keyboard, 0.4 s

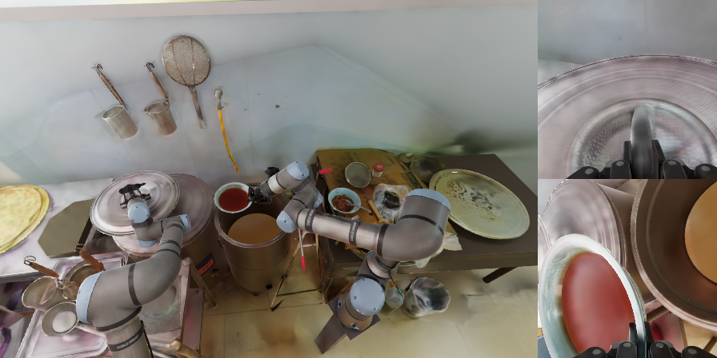R -84 902 687, -65 75 10, 74 66 -13, 8. L -674 991 774, -51 54 68, 83 9 55, 20. Camera 1198, 0 74 67, 100 0 0

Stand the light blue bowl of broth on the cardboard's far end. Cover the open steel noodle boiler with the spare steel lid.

R> d89 r19 w83 e1 x8 L> d108 f7 w1 e6 x20
